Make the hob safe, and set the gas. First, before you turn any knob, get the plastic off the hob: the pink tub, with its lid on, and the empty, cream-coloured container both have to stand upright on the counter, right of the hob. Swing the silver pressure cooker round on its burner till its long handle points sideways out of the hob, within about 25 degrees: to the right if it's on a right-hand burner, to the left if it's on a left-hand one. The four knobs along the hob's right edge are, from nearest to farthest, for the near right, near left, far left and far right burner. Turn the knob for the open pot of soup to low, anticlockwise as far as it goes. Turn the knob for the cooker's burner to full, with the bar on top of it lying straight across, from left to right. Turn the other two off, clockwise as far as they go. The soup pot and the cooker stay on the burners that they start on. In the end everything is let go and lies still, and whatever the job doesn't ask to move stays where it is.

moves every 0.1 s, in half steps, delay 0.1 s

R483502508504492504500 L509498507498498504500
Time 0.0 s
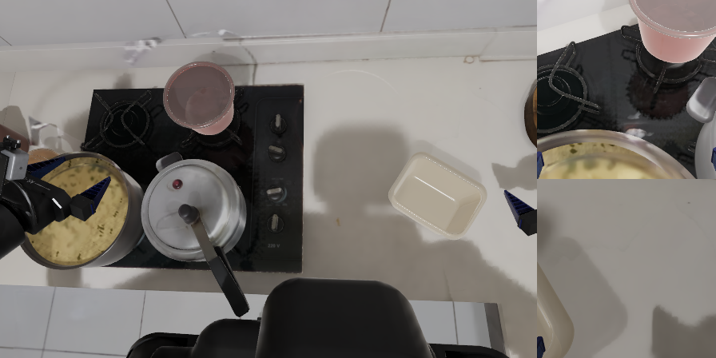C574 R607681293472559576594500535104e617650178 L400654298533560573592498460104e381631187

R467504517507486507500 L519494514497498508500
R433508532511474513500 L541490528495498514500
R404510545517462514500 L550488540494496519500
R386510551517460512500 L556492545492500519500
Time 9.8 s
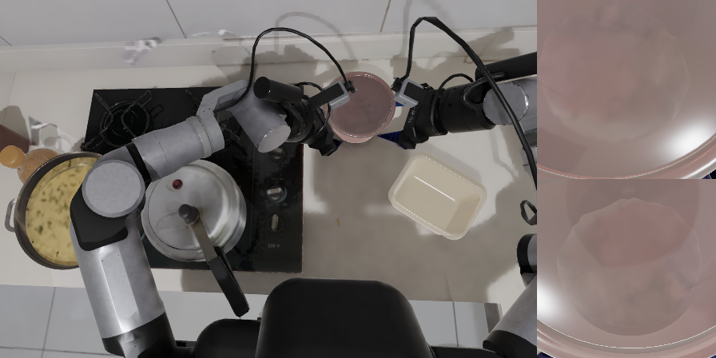C574 R546702336435572525536500593079e602657256 L518703334556579525542500409079e431627278

R502504498 L494502505
L496502502
hold
hold
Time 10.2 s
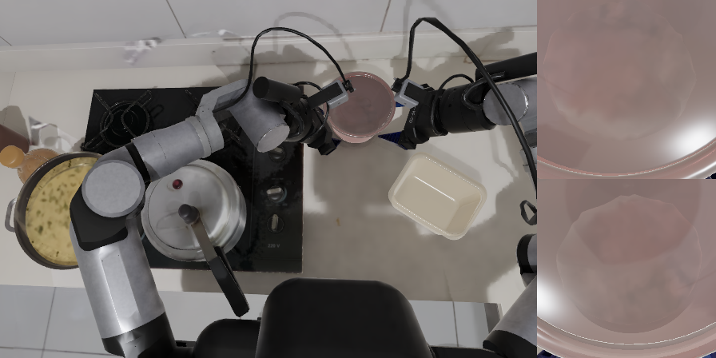C574 R546703336435572525536500593079e603656256 L518704334556579526542500409079e431626277

hold
R512490497 L492488497
R521478492 L483476492
R533450483500500496500 L468448477496494500500
R536430475499498494500 L458428464492486503500
R511416469499496486500 L452418442481466508500
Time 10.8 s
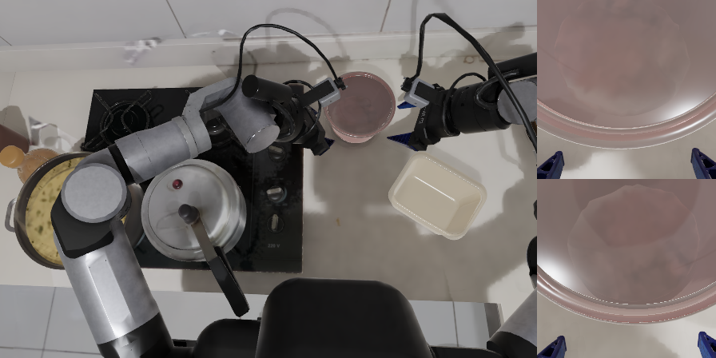C574 R551697333437574523536501593079e605653255 L512697332554580526547498412079e426621275

R486418461494496478500 L450420420471448513500
R454432462493492472500 L451422406467438515500
R439448466493492471500 L448428398465434517500
R419470471496494474460 L446436393469436517481
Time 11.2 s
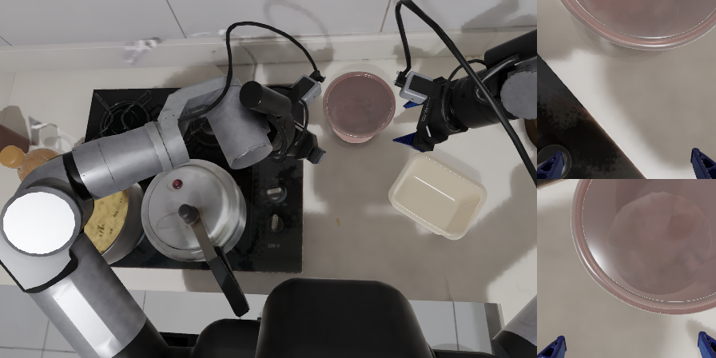C574 R548683325449584518534501594079e604643258 L501681315536590526579486440079e422604266

R414484478496496476460 L444440391473438515481
R404502483494496478470 L441450385475442514488
R399510489496498478490 L441456385477444514500
R397526494496500480500 L441462383481448514500
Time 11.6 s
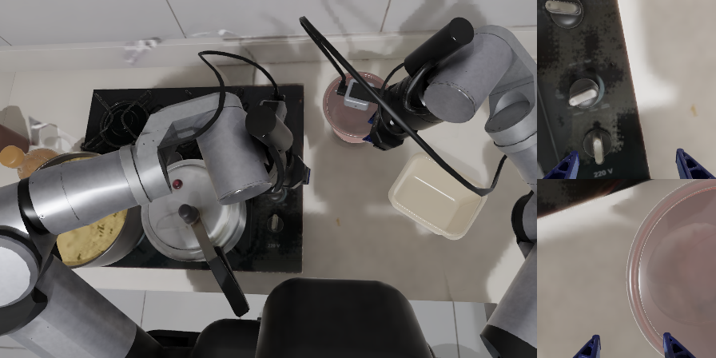C574 R530681321464592513533499594038e590638268 L489670292515597518598487486061e420592255

R393532498496500482500e403476539 L439464383483450512500
R390544500497502484500e393478534 L439470381483452512500
R386548505499504484500 L439474383485454509500
R388556508497504486500 L441478387487458509500
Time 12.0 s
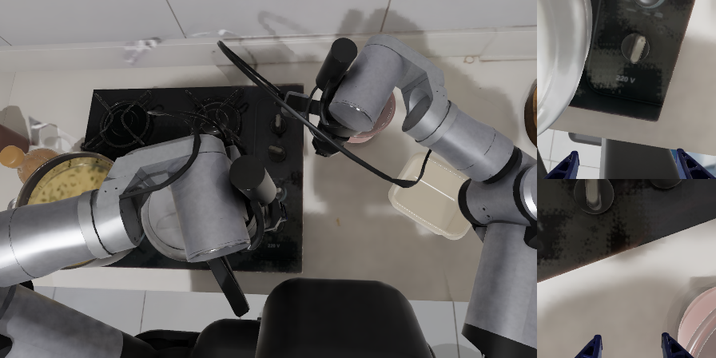C574 R507689321476597511534497594037e570635275 L477663268503600507596495526061e414588244

R392554510497504488500 L444480393489460507500
R425542509497504490500 L459486424492474505500
R450526507499504494500 L473492450496486504500
R481510508 L488496475498492502500
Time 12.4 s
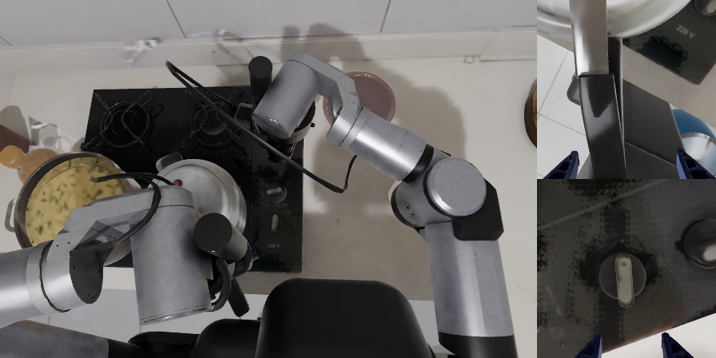C574 R488699322484598510536497593037e547636277 L467660249498600499587502549061e406588235

R492502503 L497498492
hold
hold
hold
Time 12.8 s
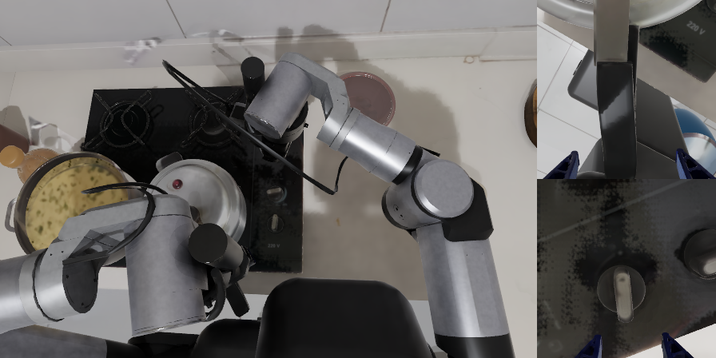C574 R487700322485598510537496593037e543637276 L466659247497600499586503551061e404588233

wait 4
R496508500
R492516501
R486534501500496500500
R484544503
R488538501
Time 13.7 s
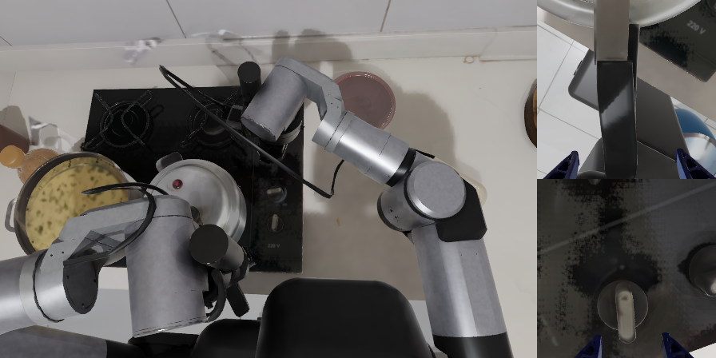C574 R484705323485598510535496594037e541638276 L466659247497600499586503551061e405588233

R492526501500498498500
R496514500500498500463
R498508500498500500463
R502502500498502500477e500490500
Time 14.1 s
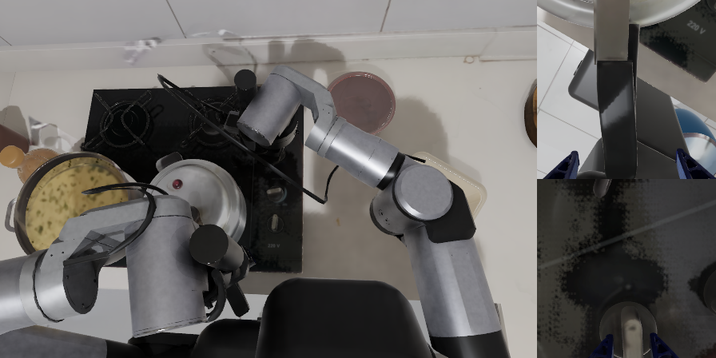C574 R483709323485598510534496594017e539640275 L466659247497600499586503551061e405588233

R502502502500502500489e502490502
R502502502502512500489
R502500502500526500489
R502500500498552502490
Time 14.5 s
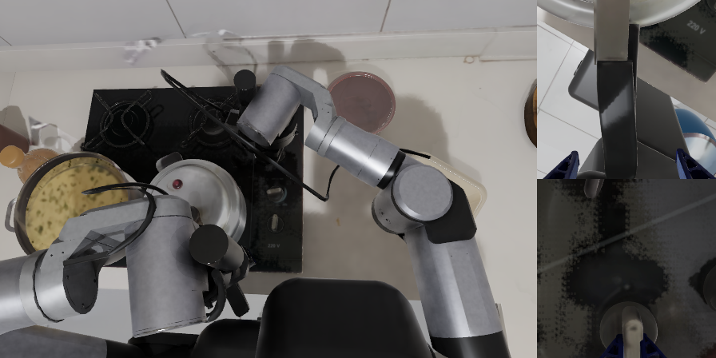C574 R483709323485598511540496591012e538639275 L466659247497600499586503551061e405588233

R502500500498574502490
R502500500496584504490
R500500498495588507490
R500500496491590511490
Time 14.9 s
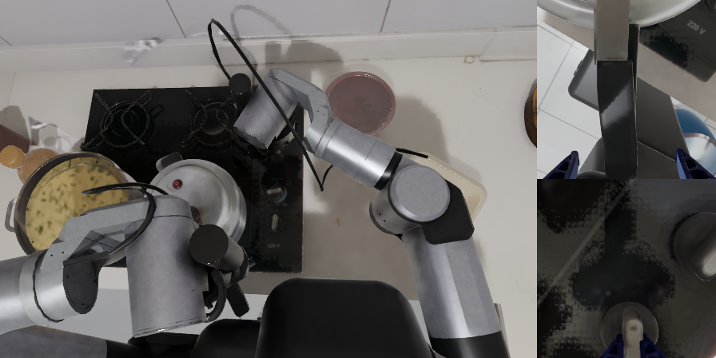C574 R483709324490598516583499556011e537639275 L466659247497600499586503551061e405588233

R498500496489590513490
R495500494487586515490
R493500495487580515490
R493500495489556511490
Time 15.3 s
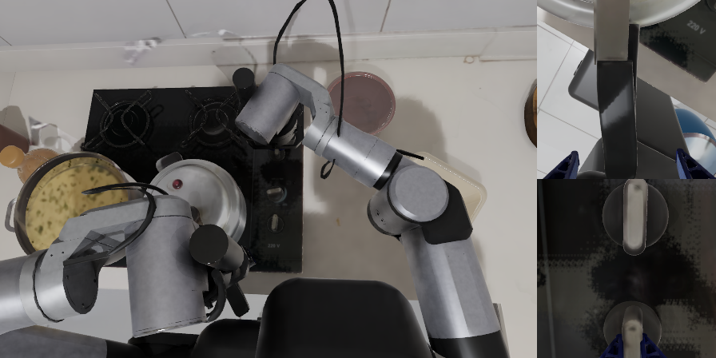C574 R484709324493598516599508493012e537639275 L466659247497600499586503551061e405588233

R491500495491536509490
R491500495495518507524
R491498495496504504524
R493498495498500502519
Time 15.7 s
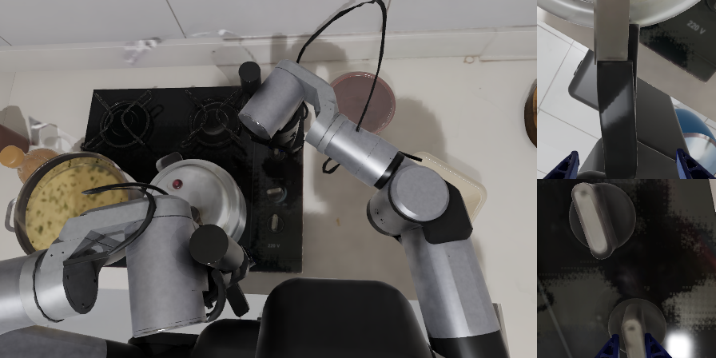C574 R484709323492599513595512471025e537640275 L466659247497600499586503551061e405588233

hold
hold
hold
hold
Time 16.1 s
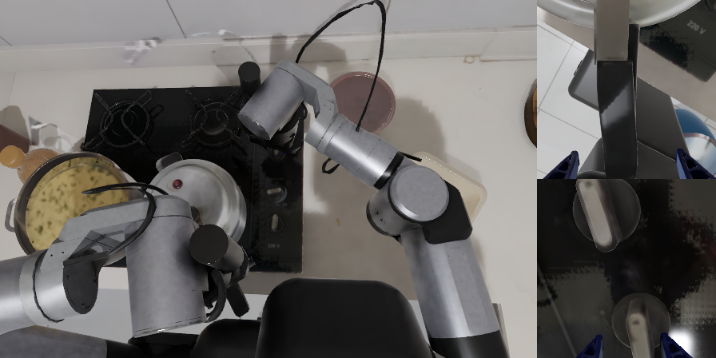C574 R483709323491599513595512471036e537640275 L466659247497600499586503551061e405588233

hold
hold
R502486498
R504474496
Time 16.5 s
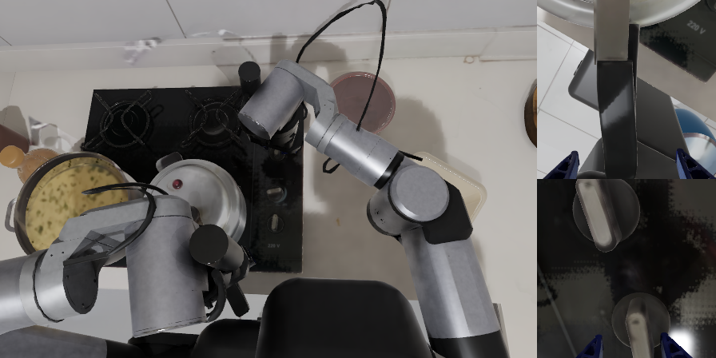C574 R483708323491599513595512470036e538639275 L466659247497600499586503551061e405588233

R502460478496522504500
R500456460493542507500
R498472436487566509500
R496488418481588512500
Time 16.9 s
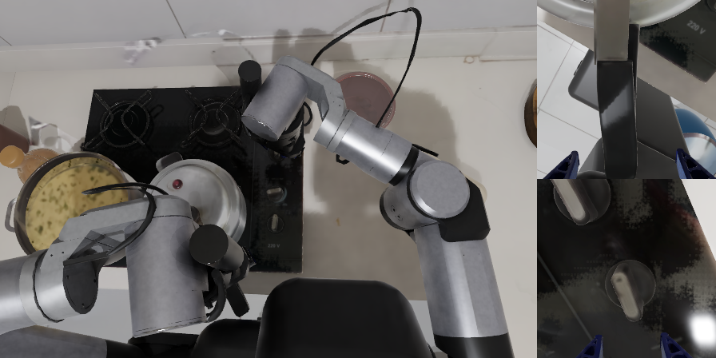C574 R484701317491599511584514448036e544637276 L466659247497600499586503551061e405588233

R498498410479598510500
R497498408479600510500e555504503
R497500426485578507500e542498502
R501502446488556503500
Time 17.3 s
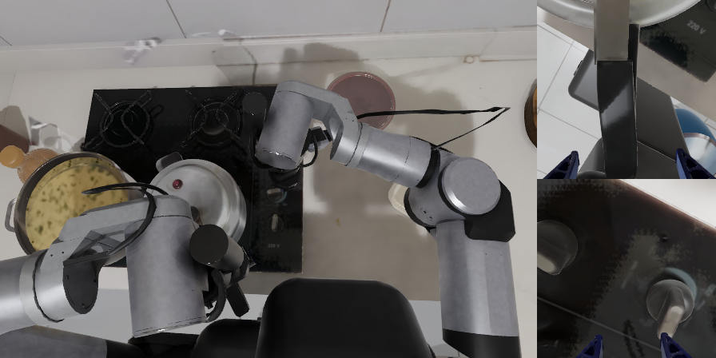C574 R483700303489599505536509407036e553638277 L466659247497600499586503551061e405588233

R501502472494522501500
R501502492
hold
hold
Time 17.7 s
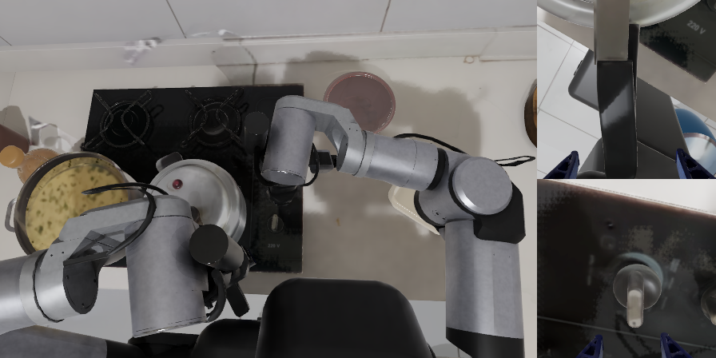C574 R483700297489599503520505402036e556638277 L466659247497600499586503551061e405588233

hold
R500508500
R500516500500502500500
R500534500500504500500
R500546498498506500500
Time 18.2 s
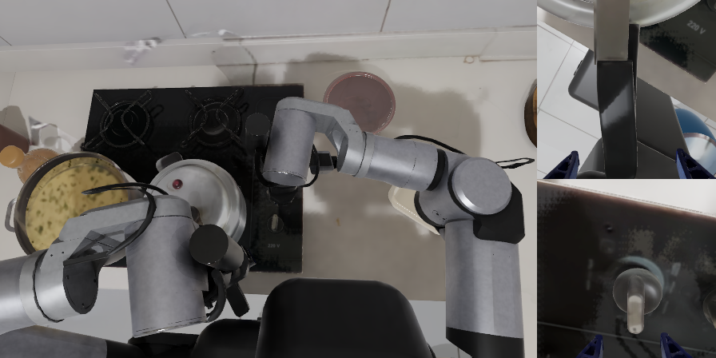C574 R483702298489599503518505402036e557639277 L466659247497600499586503551061e405588233

R502542496
R500528496
R498514498500502500464
R498506498500502500464
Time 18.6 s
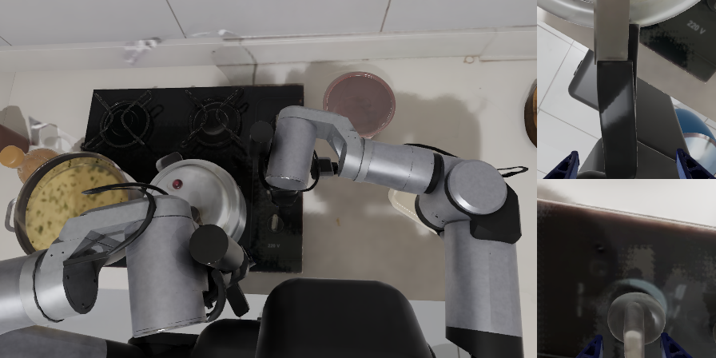C574 R483709297489599502515504401029e557643277 L466659247497600499586503551061e405588233

R498502498500500500478
R498502502502498500490
R498502502502486498490
R498502502504474498489
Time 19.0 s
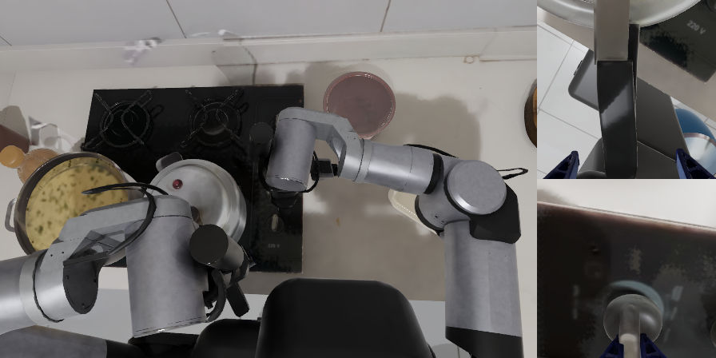C574 R484709297489599502517504402012e557643277 L466659247497600499586503551061e405588233

R498500502505450493490
R498500500507428491490
R498500500507416491490
R500500500507410493490
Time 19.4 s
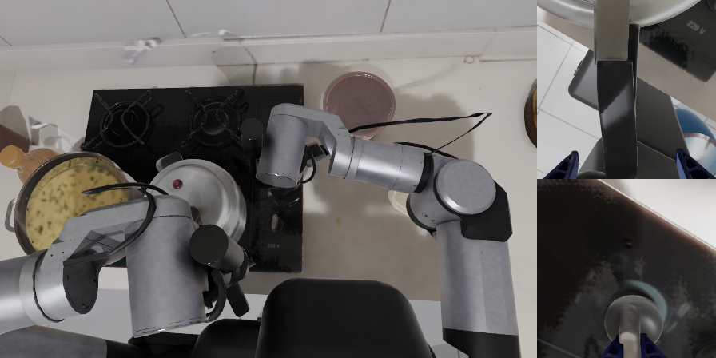C574 R483709297492600503557507418012e553642277 L466659247497600499586503551061e405588233

R500500498508414495490
R500500498508420497490
R502500498506444497490
R502500496506464497490
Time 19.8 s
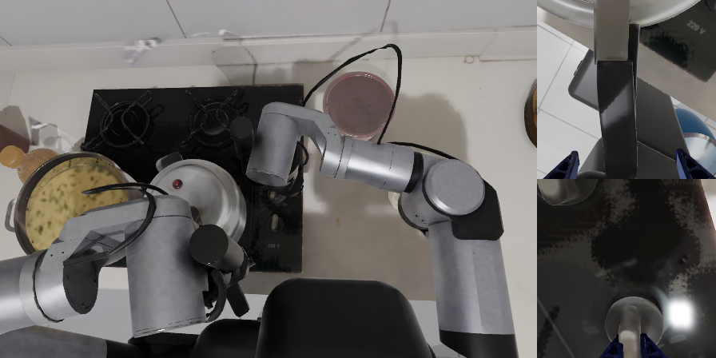C574 R483709298492600505593509465012e550641277 L466659247497600499586503551061e405588233

R502500496504482498524
R502500496500494498524
R502500498498498498519
Re500490500
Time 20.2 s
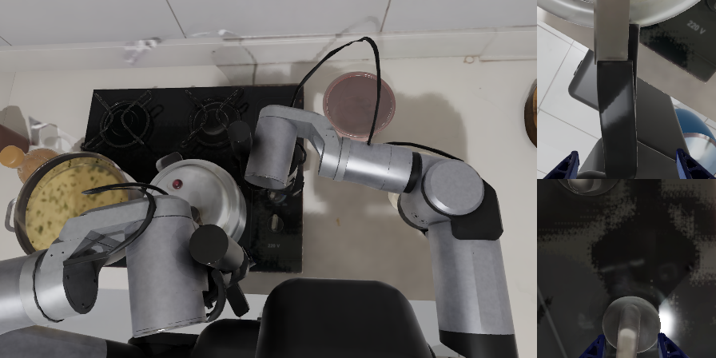C574 R483709298493600506597508476034e549640277 L466659247497600499586503551061e405588233

Re502490500
hold
hold
hold
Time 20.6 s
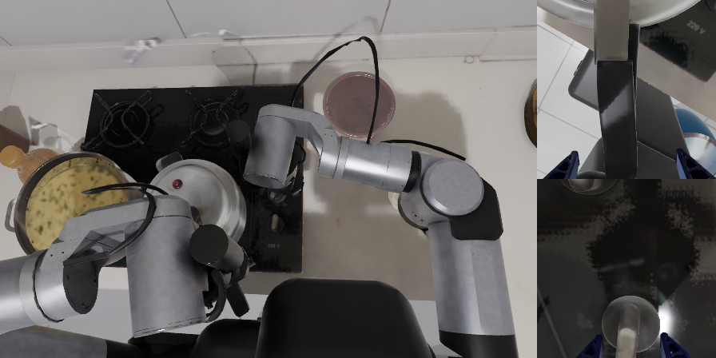C574 R483709297493600505597508477036e549639277 L466659247497600499586503551061e405588233

R502488498
R502476498
R502462480497496506500
R502456462493492513500
R506468439488488519500
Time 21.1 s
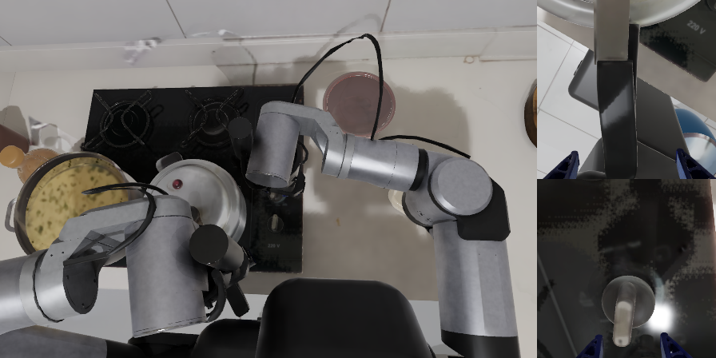C574 R484702294489599503597511479036e553638277 L466659247497600499586503551061e405588233

R507482421484484522500
R506492433488486519500
R502496452493490515500
R500500474497496506500
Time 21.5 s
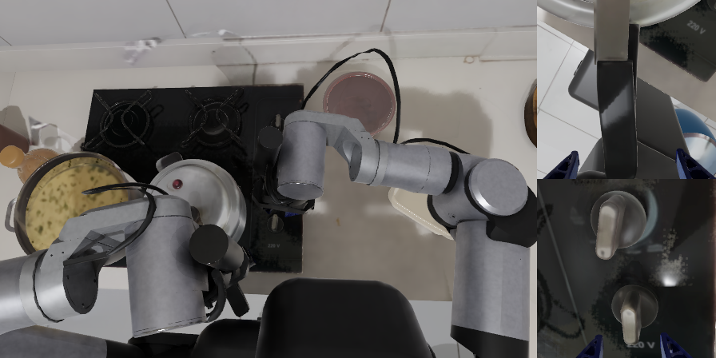C574 R485700282478597494597521486036e562640277 L466659247497600499586503551061e405588233

R499500490
hold
hold
R496506498
R494514499
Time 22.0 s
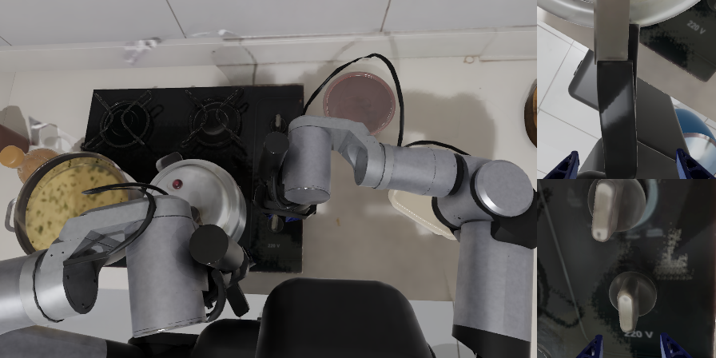C574 R485700280476597493596523486036e564641277 L466659247497600499586503551061e405588233

R492532499498502500500
R492544497498506500500
R494540497
R494528497
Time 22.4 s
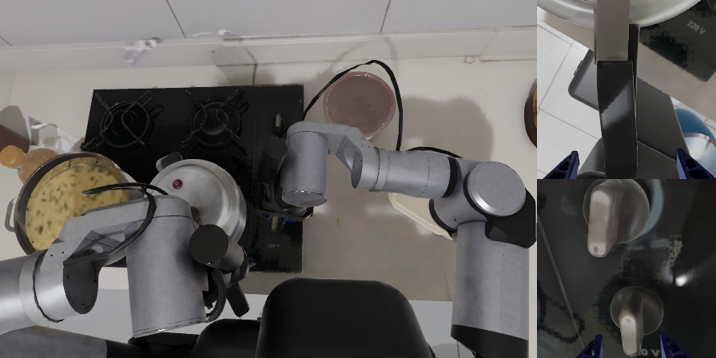C574 R483706280475597493596523484036e563644277 L466659247497600499586503551061e405588233

R496514498498500498465
R500506498498500498465
R500502498500500500478
R502502498500500500487
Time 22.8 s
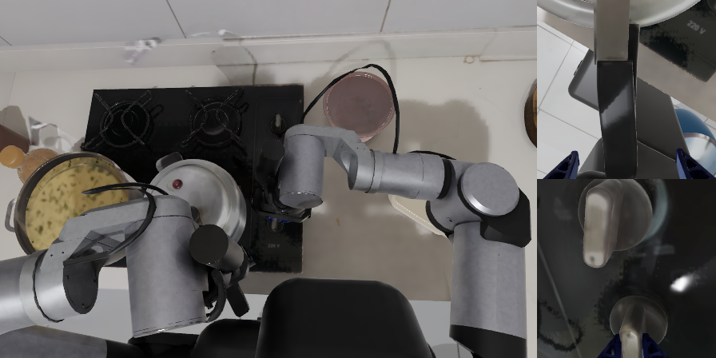C574 R482709280476597492596523483014e563646277 L466659247497600499586503551061e405588233

R502502498506488503487
R502502498513476509487
R502500500528452517490
R500500500538432525490
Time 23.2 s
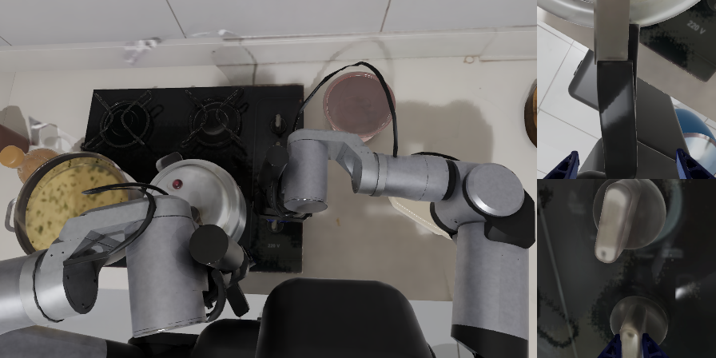C574 R482709280470595497595531505014e567647276 L466659247497600499586503551061e405588233

R502500500543422528490
R502500500545418530490e564540476
R504502500547420530490e565546470
R504502500547422530490
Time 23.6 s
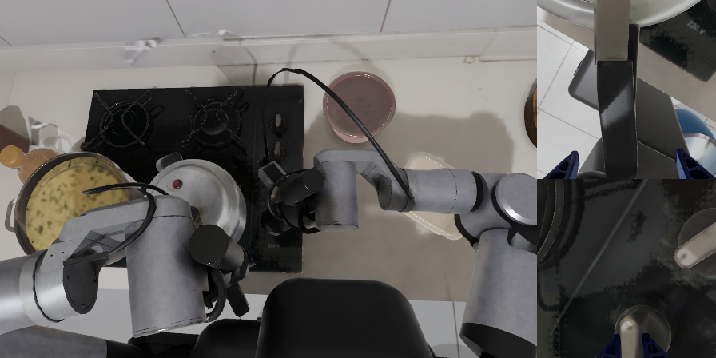C574 R481708280451587503570537561014e577651272 L466659247497600499586503551061e405588233

R506504501547424526490
R506504501547430526490
R506504503534452519490
R509506505521470510490
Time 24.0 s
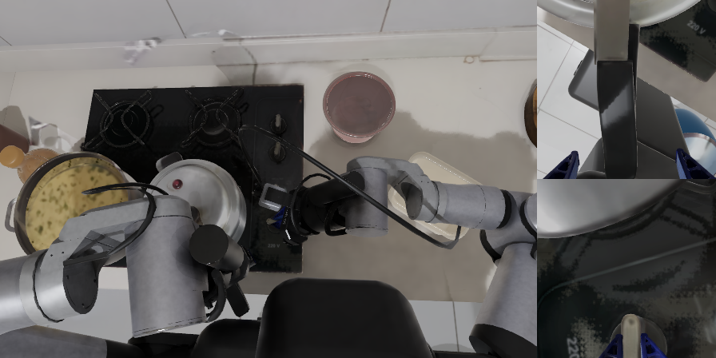C574 R481707279433575499519519596012e588657266 L466659247497600499586503551061e405588233

R509506505510486503525e507516489
R509508507502500500525e503512494
R505504506500502498519
hold
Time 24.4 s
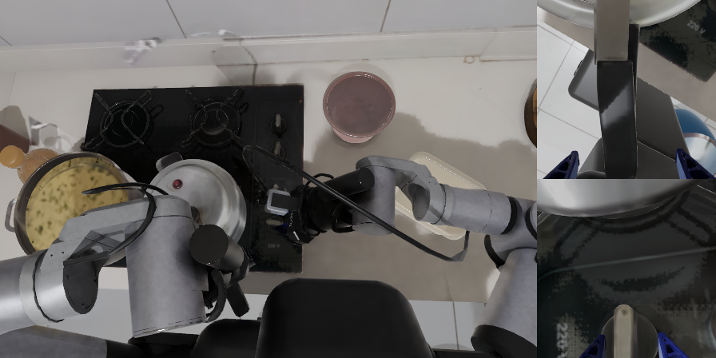C574 R482708280432573497510513599034e590660264 L466659247497600499586503551061e405588233

hold
hold
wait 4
R512486501 L500502500
R526474502 L500504500
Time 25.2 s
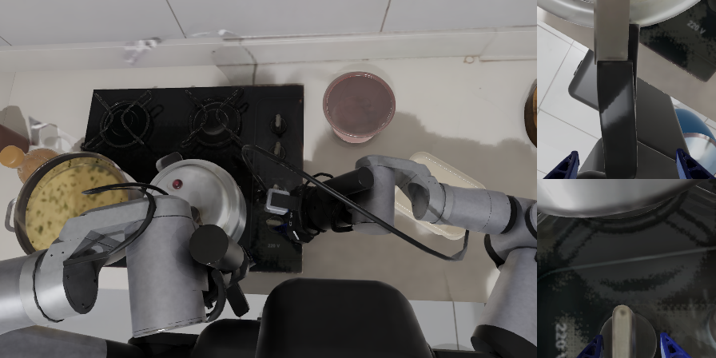C574 R482708280432573497510513599035e591659264 L466659247497600499586503551061e405588233

R559456511500500504500 L498522500
R584446512 L494538501
R602448519501500506500 L490558497
R604452518499498508500 L492570497
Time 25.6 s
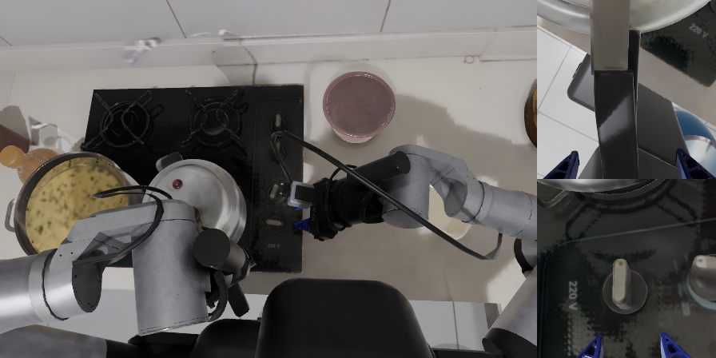C574 R495699281430571495508514599035e601654258 L466665248497600500586502551061e404589234

R582470518499502506500e547492447 L491558495
R556478517e527500465 L493538495
R527490506 L496518498500500500494
R511496505 L498508498500500500494
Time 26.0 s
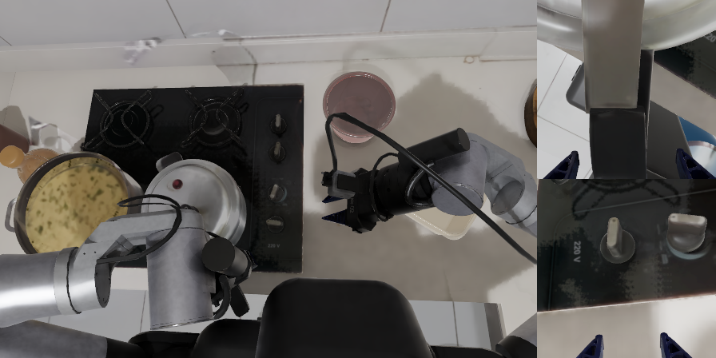C574 R509693283427569495507515599035e610651249 L464674247497600499586503551059e403591236

L500502500500500500487
L500502500500500500487
L509502505500494500487
L517500510500488500487
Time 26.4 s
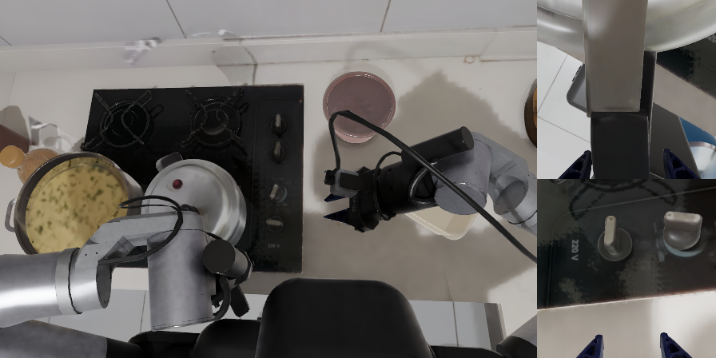C574 R510693283427569495507515599035e610651249 L465675247497600499586503551043e404590236

L534498523500474500487
L549498534500464498487
L556500543500460498487
L557500547500456498487
